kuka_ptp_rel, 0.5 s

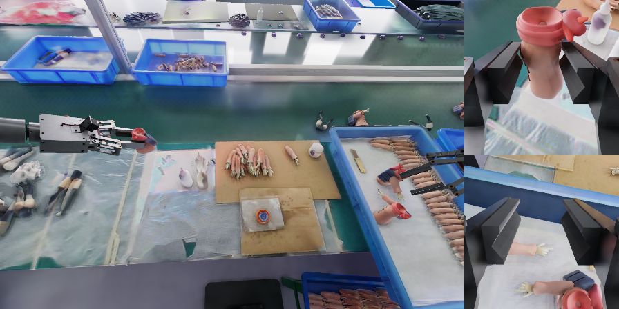R joints 24 29 -49 -80 -20 -57 78, 374 -370 139, -4 67 -74, 98 15 9, 34. L joints 28 24 1 -63 17 -45 -83, 549 358 109, 35 -72 -60, -90 -44 0, 32. Camera 205 115 563, 53 -6 -85, -5 -100 4

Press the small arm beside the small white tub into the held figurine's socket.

R: PTP_REL {A1 -17.82, A2 7.40, A3 16.19, A4 -3.72, A5 -1.30, A6 23.02, A7 -0.51}
R: GRIP(33.6)
L: GRIP(0.0)
